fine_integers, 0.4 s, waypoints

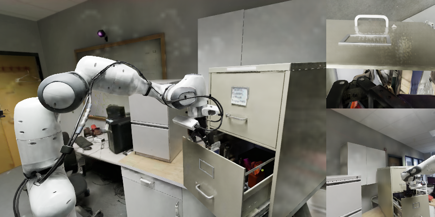R 506 -325 403, 10 -6 -99, 44 90 -1, 87. Camera -155 -573 764, 80 55 -23, 56 -83 -5
50647,-32520,40286,6825,29524,-611,8742

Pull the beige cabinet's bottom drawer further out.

35697,-24939,40475,6730,29634,-268,8751
